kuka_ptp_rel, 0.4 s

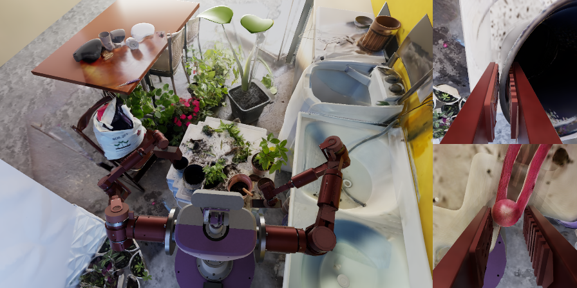R joints 3 71 -40 -124 53 62 115, 281 -261 14, 26 2 -97, 6 -100 0, 22. L joints 35 60 -35 -88 -68 97 -38, 506 310 70, -3 -19 -98, -16 -97 19, 7. Camera -193 -12 1383, 55 4 -84, 8 -100 1

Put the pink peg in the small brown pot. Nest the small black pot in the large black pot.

R: PTP_REL {A1 1.02, A2 -0.26, A3 0.03, A4 0.00, A5 1.82, A6 -0.93, A7 -2.42}
R: GRIP(9.5)
L: PTP_REL {A1 -0.38, A2 0.01, A3 -0.21, A4 -0.18, A5 -0.26, A6 0.52, A7 -0.21}
L: GRIP(0.0)
